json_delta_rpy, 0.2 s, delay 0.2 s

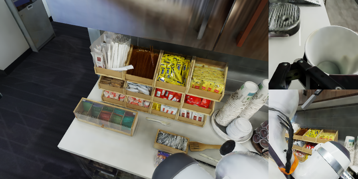R 458 -509 145, -4 -84 -53, -100 4 1, 82. Camera 128 22 947, 60 22 -77, 35 -94 1

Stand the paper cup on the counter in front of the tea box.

{"arm": {"position": {"x": -2.8, "y": 20.6, "z": 1.0}, "rotation": {"roll": -0.1, "pitch": 0.0, "yaw": 1.1}}}
